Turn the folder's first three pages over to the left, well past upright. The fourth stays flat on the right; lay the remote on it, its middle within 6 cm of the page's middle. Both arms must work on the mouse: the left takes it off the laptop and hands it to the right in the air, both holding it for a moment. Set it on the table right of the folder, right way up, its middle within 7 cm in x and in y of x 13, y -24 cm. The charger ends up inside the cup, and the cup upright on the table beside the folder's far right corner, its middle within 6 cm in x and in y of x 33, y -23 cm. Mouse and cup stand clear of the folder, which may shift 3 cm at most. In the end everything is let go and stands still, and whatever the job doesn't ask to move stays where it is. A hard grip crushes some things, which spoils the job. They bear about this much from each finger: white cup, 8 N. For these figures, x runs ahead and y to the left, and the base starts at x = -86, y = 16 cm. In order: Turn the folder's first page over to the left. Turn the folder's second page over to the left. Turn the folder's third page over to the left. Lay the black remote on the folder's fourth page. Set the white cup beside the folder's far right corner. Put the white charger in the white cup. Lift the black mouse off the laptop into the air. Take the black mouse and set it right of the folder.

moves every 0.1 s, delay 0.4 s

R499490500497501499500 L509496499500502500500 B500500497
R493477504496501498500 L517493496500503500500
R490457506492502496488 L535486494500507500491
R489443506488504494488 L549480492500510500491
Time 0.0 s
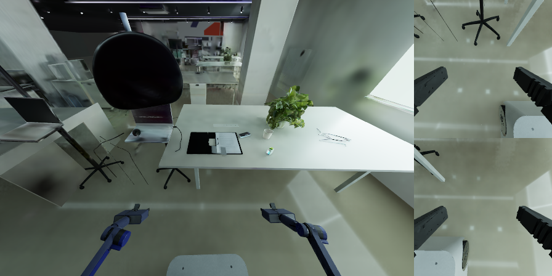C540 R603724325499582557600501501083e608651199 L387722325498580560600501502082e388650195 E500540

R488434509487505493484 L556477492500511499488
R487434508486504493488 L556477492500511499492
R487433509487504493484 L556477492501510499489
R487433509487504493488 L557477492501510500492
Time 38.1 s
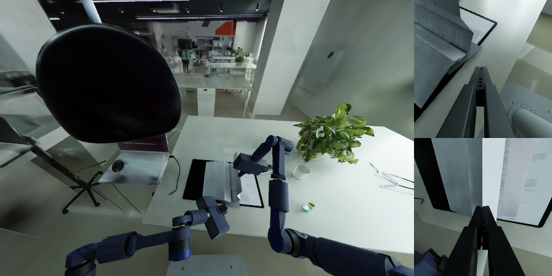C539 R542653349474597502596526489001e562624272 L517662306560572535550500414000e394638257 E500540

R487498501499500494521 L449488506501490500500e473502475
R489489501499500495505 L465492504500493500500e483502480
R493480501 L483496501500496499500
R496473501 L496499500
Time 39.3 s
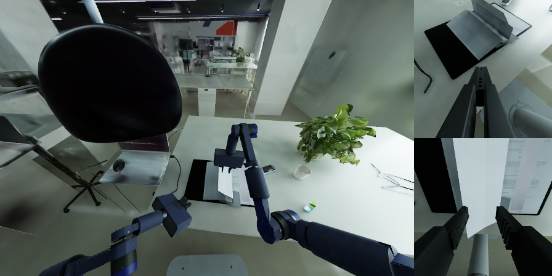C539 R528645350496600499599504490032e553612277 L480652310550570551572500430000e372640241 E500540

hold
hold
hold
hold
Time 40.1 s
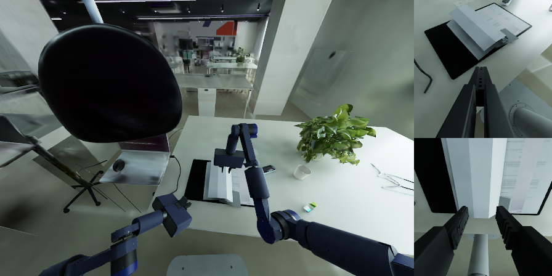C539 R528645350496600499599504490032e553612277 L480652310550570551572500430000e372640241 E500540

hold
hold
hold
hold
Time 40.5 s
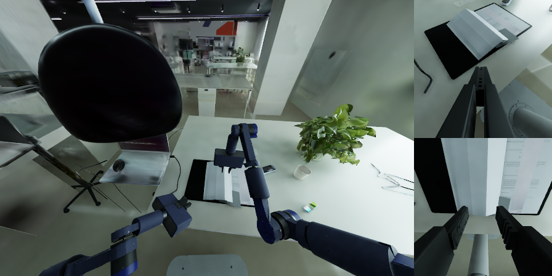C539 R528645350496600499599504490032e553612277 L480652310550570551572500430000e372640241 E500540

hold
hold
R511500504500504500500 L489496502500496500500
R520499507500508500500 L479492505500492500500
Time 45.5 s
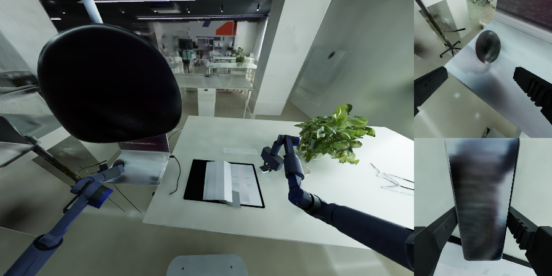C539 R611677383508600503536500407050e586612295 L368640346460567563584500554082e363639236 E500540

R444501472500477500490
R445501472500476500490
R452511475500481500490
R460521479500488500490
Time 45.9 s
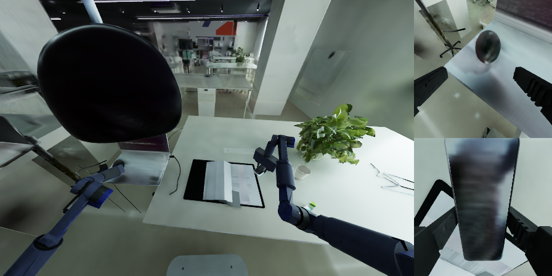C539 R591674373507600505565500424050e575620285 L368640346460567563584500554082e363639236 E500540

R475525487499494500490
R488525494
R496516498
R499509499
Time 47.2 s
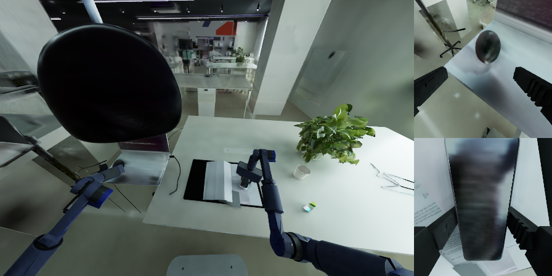C539 R568686360504600506584500446054e566628270 L368640346460567563584500554082e363639236 E500540

R500461500
R507458501501499499500
R515460501
R535473503502498497492
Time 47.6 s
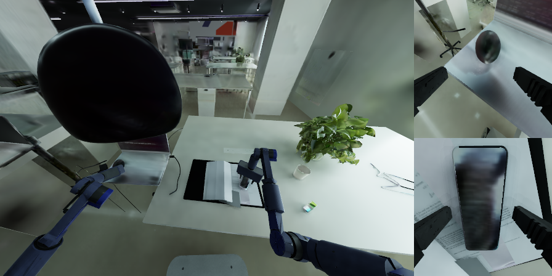C539 R568680360504600506584500445072e566627271 L368640346460567563584500554082e363639236 E500540

R553486506503497495492
R563494506503497494488
R567496506503497494491
R568496506503497494488
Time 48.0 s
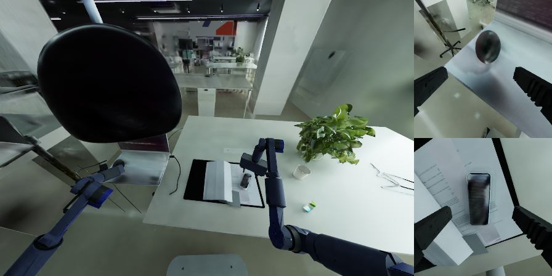C539 R575664362506599509585499448069e569626275 L367640346460567563584500554082e363639236 E500540

R568496506504497494490
R568497506504497494487
R568497506503497494490
R568496506503497494488
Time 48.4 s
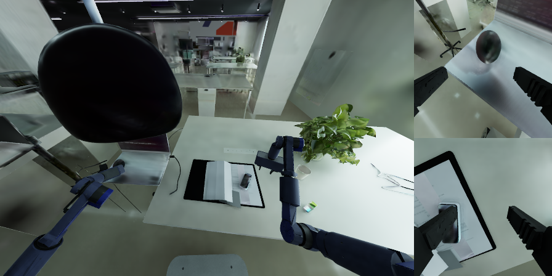C539 R602662365515598514588493452056e582629277 L368640346460567563584500554082e363639236 E500540

R568496506503497494491
R563500505503498494490e529500500
R557503506503498495492e525500499
R537508505501499498495
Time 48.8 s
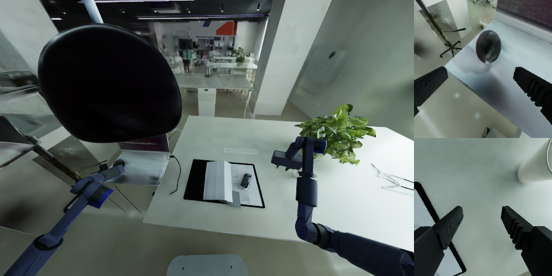C539 R631660368523595520589488456041e597630278 L368640346460567563584500554082e363639236 E500540

R522509503
R508506502
R502502500
hold
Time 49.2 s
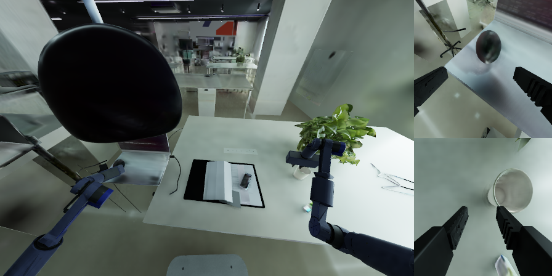C539 R654661371529593524589483458032e608630278 L368640346460567563584500554082e363639236 E500540

hold
R502503503
R504506506
R505512508
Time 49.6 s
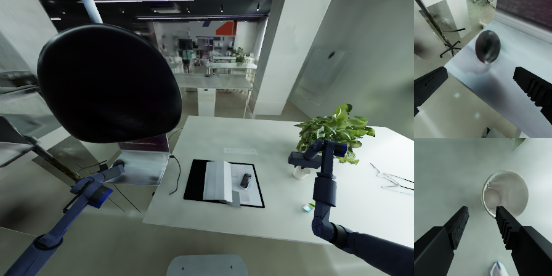C539 R655663371528593524589484458032e610630279 L368640346460567563584500554082e363639236 E500540

R507518509
R507519507
R506518505
R504513503
R502509502
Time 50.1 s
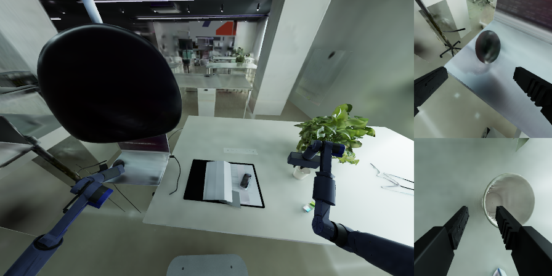C539 R657668375528593524590484459032e610629279 L368640346460567563584500554082e363639236 E500540

R501504501500500500476
R500501500500500500476
R500500500500500500488
hold
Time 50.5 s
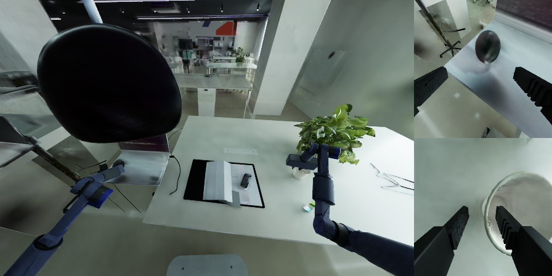C539 R659673377528593524590484459032e611629280 L368640346460567563584500554082e363639236 E500540

hold
hold
hold
hold
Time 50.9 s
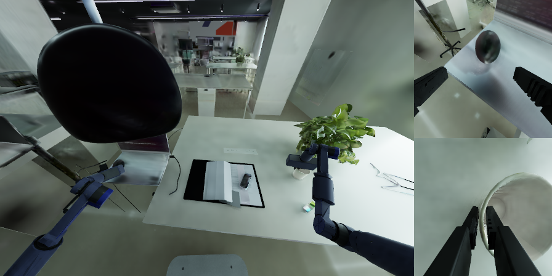C539 R659674377528593524590484459008e611629280 L368640346460567563584500554082e363639236 E500540

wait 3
R497491501500499500500
R493482503500498500500
R480474509501495500500
R468470513500492500500
R452482520500489500500
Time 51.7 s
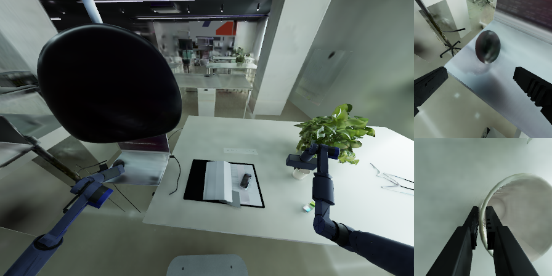C539 R658673376528593524590484459008e611629280 L368640346460567563584500554082e363639236 E500540

R441495525500486500500
R436500525500485500500
R436499525500485500500
R440505524500487500500
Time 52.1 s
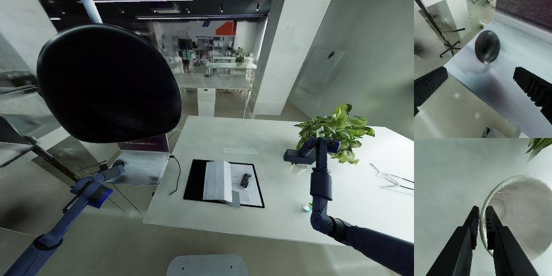C539 R646662382525593527593484468008e607626283 L368640346460567563584500554082e363639236 E500540

R444510523500489500500
R462520515500494500500
R479528508
R492523502
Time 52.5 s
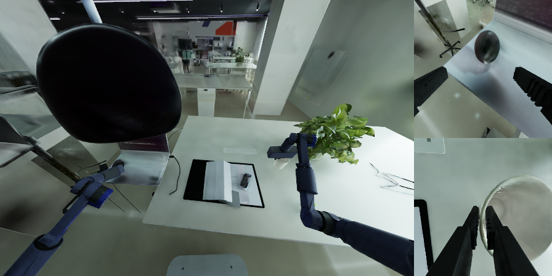C539 R619663392519593532598484489008e598623286 L368640346460567563584500554082e363639235 E500540

R498512500
R500505500
hold
hold
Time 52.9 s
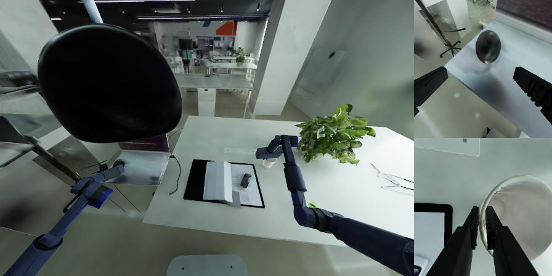C539 R608673396517593532599484495008e594622287 L368640346460567563584500554082e363639236 E500540

hold
hold
R500500500500499500517
R500500500500499500517
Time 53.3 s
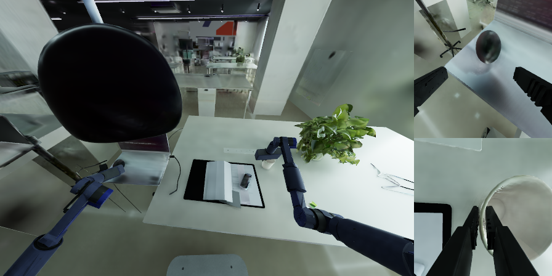C539 R608673396517593533599484494008e594622286 L368640346460567563584500554082e363639236 E500540

R499495498500500500508
R498490496
R496479492
R494469489
R500472478500505501500
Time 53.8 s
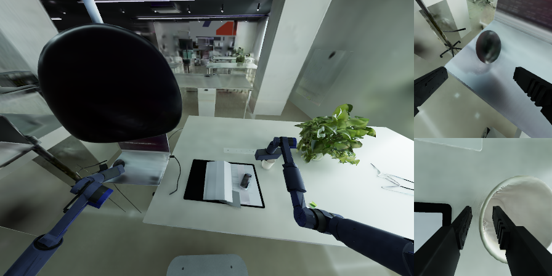C539 R609672396517593533599484495024e593623286 L368640346460567563584500554082e363639236 E500540

R507478467500510502500
R517491453500517504511
R526500445501522504511
R529505440500524504513
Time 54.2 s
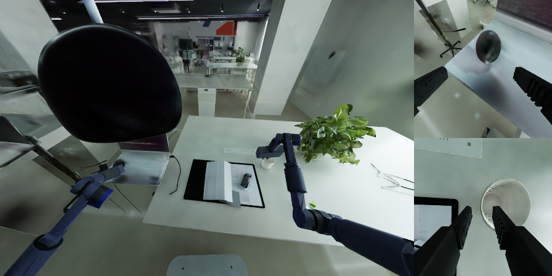C539 R607661391517593533598484492024e592625284 L368640346460567563584500554082e363639236 E500540

R528503441500524505508
R527503441500523505511
R527503441500524504507
R528503442500524504510
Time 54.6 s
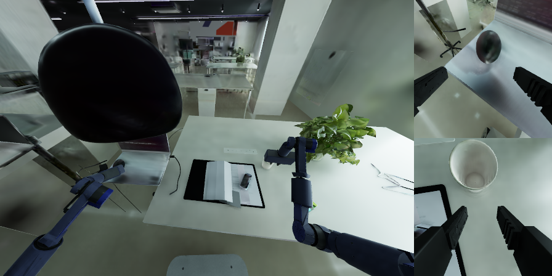C539 R617659369521594527592490462039e590633274 L368640346460567563584500554082e363639236 E500540

R528503442500523505508
R527503441500524505511
R527503441500524504508
R524513455500517503506
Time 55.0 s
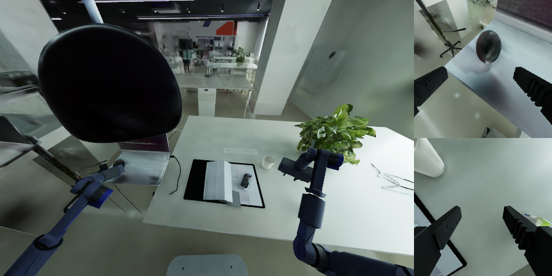C539 R629659345524595520573496432053e588639264 L368640346460567563584500554082e363639236 E500540

R521523468500510502500e492507482
R514521482500504501500e493505486
R507517492
R503509497
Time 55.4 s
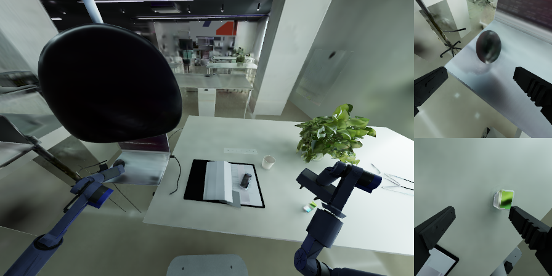C539 R641662322523597512547500412065e586643256 L368640346460567563584500554082e363639236 E500540

R501502499
hold
hold
R502505500500500500494
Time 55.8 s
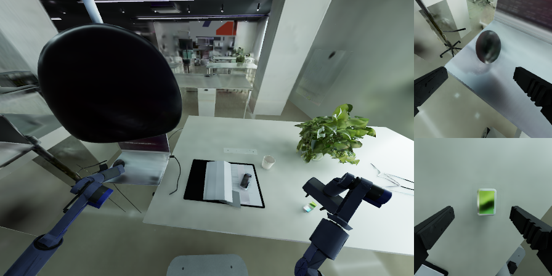C539 R645669317523597511544500410066e585645251 L368640346460567563584500554082e363639236 E500540

R504510500500501500494
R506517501500501500493
R507522501500500500495
R505517501
R502510501
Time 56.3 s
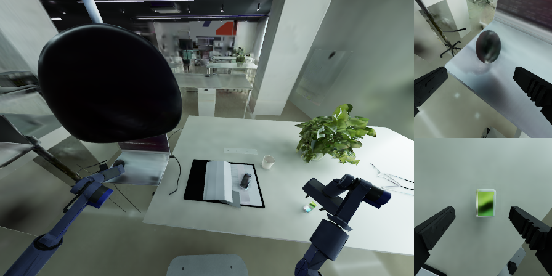C539 R646671317523597511543500410062e585645250 L368640346460567563584500554082e363639236 E500540

R501504500500500500460
R501501500500500500460
R500500500500500500460
R500500500500500500471
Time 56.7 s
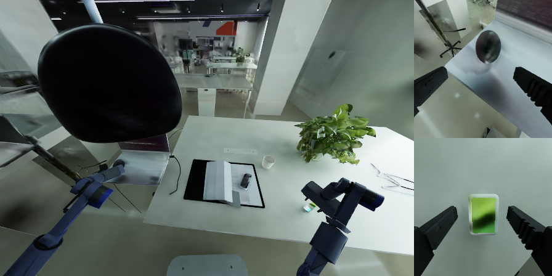C539 R648677318523597511543500410059e585646248 L368640346460567563584500554082e363639236 E500540

R500500500500500500471
R500500500500500500471
hold
hold
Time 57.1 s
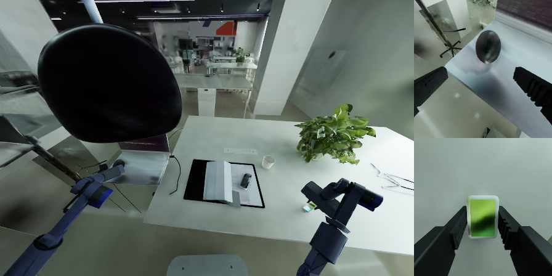C539 R649678318523597511542500409030e585646249 L368640346460567563584500554082e363639236 E500540

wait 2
R498493504
R497486508
R493472517
R491460524
R489459531500497500490
R487463534500495500490
R484472540500491500490
